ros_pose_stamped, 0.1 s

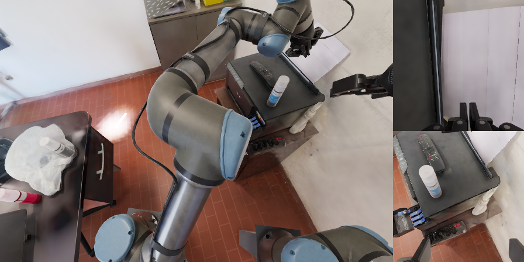R 379 -320 433, 49 0 -87, 1 -100 1, 87. L 716 -343 295, 26 -55 -79, 32 -72 61, 6. Camera 70 2 766, 47 11 -88, 12 -99 -6
right_pose: {position: {x: 0.3789, y: -0.3200, z: 0.4333}, orientation: {x: 0.968, y: 0.007, z: 0.251, w: 0.004}}
right_gripper: {position: 0.0872}
left_pose: {position: {x: 0.7163, y: -0.3434, z: 0.2952}, orientation: {x: 0.926, y: 0.199, z: 0.075, w: 0.313}}
left_gripper: {position: 0.0060}

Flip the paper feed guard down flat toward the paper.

left_pose: {position: {x: 0.7365, y: -0.3124, z: 0.2535}, orientation: {x: 0.928, y: 0.214, z: 0.068, w: 0.296}}
left_gripper: {position: 0.0000}
